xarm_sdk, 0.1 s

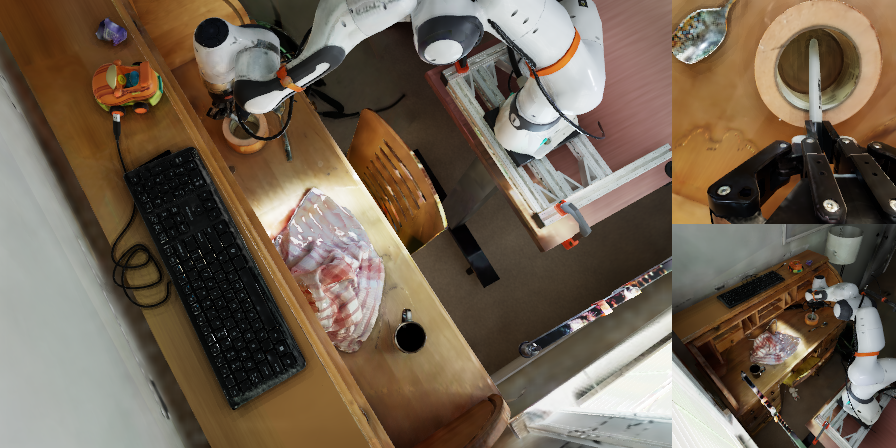R 669 -387 82, 6 -7 -100, 84 55 1, 13. Camera 759 337 1335, -15 -25 -96, -88 47 1
arm.set_servo_cartesian([669.4, -386.5, 81.8, 179.4, 5.2, 123.3])
arm.set_gripper_position(123)

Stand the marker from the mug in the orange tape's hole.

arm.set_servo_cartesian([672.7, -390.5, 76.0, 179.8, 5.6, 123.7])
arm.set_gripper_position(3)
